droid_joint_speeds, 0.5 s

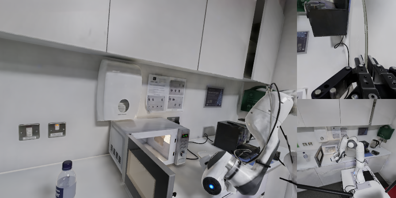R joints 60 11 1 -139 -58 85 66, 351 164 80, 50 -85 -19, -7 18 -98, 11. Camera -132 956 520, 86 -50 -11, -49 -87 10

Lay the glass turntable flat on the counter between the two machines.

[-0.08, -0.09, -0.02, -0.08, 0.04, 0.31, -0.04, 0.97]
